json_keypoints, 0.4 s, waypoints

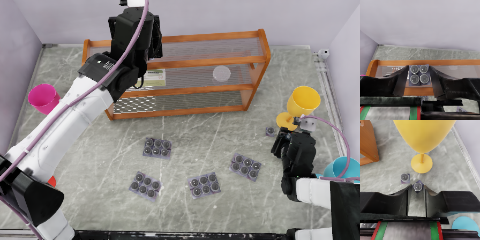R 336 -342 27, 85 -21 -48, -24 -97 0, 35. L 492 110 322, 93 8 -36, 8 -100 -1, 63. Camera -4 -7 852, 44 1 -90, 2 -100 -1
{"right": {"points": [233.9, -317.1, 84.6, 342.9, -315.7, 27.2, 329.6, -369.3, 27.2]}, "left": {"points": [380.8, 100.9, 365.5, 495.7, 69.3, 322.0, 489.0, 151.6, 322.7]}}

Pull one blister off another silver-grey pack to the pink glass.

{"right": {"points": [224.3, -316.2, 103.1, 336.8, -314.9, 53.2, 323.8, -367.9, 52.4]}, "left": {"points": [369.6, 104.3, 395.5, 487.0, 69.6, 361.2, 480.8, 153.0, 358.0]}}
